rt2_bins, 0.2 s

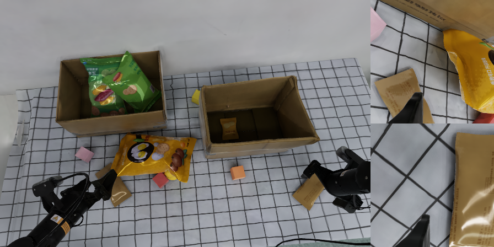R 220 -361 54, 0 0 -100, -75 -66 0, 100. L 272 261 133, 71 -36 -60, 7 -81 58, 100. Camera 176 45 759, 35 -3 -93, -6 -100 1

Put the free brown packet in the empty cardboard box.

0 129 128 126 128 128 128 0 129 128 128 128 128 127 0
